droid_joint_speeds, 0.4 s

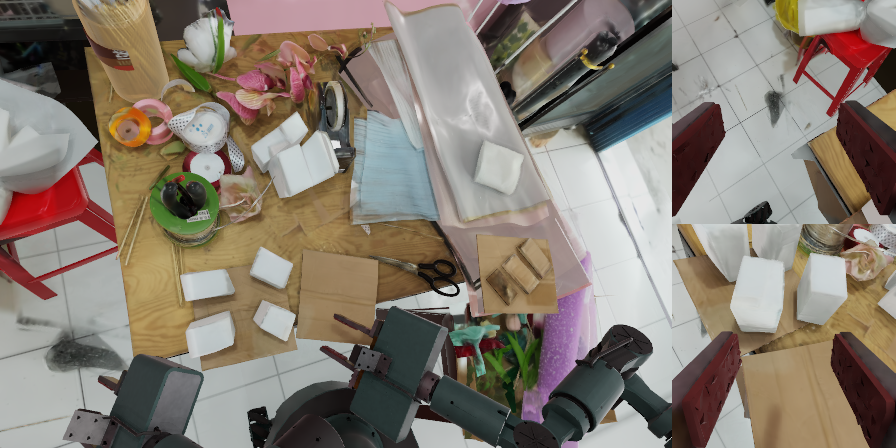R joints 143 -99 3 100 9 -76 -139, 375 80 120, 58 54 -61, 79 -55 26, 42. L joints -101 -110 137 -125 73 136 -50, 369 390 156, 33 55 -77, 87 -50 1, 51. Camera 407 221 721, 21 -28 -94, -24 -94 23

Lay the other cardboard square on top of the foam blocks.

[0.07, 0.26, -0.17, 0.63, -0.28, -0.43, -0.17, 0.72, 0.00, 0.00, 0.00, 0.00, 0.00, 0.00, 0.00, 0.41]
